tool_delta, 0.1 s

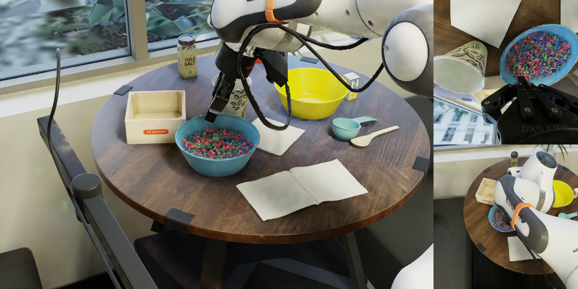R -12 666 1118, -36 93 1, -10 -3 -99, 4. Camera 759, 0 55 83, 100 0 0

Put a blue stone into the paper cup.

R499497481503502503496
